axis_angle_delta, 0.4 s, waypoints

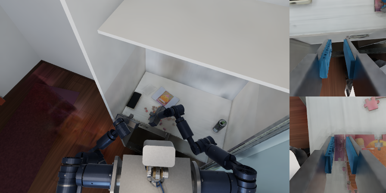R 489 29 22, 21 42 -88, 89 -46 -1, 17. L 445 169 70, 43 -21 -88, -43 -90 1, 17. Camera -83 37 1326, 51 3 -86, 5 -100 -1

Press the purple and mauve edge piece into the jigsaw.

right position: -1.1 0.2 0.1; rotation: 0.30 0.94 -0.14 3.2; gripper: 1.6
left position: 0.0 0.0 0.0; gripper: 1.6
